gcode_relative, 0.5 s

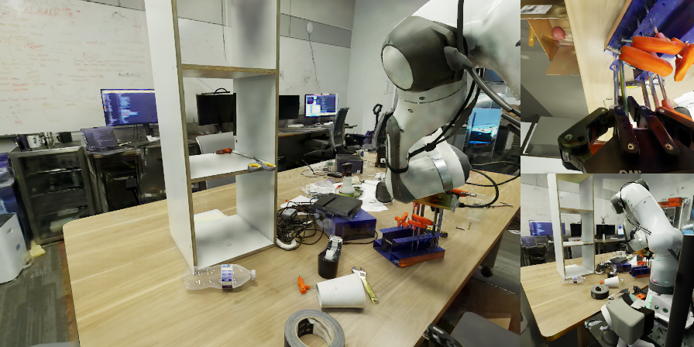R 397 -491 179, 1 -60 -80, 99 9 -6, 9. Camera 86 453 536, 78 -56 -28, -59 -81 0

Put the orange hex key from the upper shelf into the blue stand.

G91 G1 X-0.8 Y0.1 Z-10.8 A0.0 B0.0 C0.0 S0.1
